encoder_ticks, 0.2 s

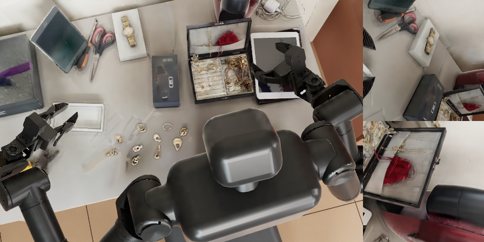R joints 16 -20 -27 -163 -37 81 14, 384 -227 166, 82 34 -47, 39 -92 1, 94. L joints 27 47 45 -118 24 23 -75, 372 388 167, 51 -69 -51, -84 -52 -13, 33. Camera -98 178 1497, 25 -8 -97, -29 -96 0
2229,1817,1746,188,1632,2968,2202,94,2356,2579,2564,710,2324,2310,1198,33

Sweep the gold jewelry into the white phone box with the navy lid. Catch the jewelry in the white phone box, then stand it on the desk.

2185,1813,1814,195,1560,3008,2084,94,2310,2667,2494,841,2317,2199,1123,32
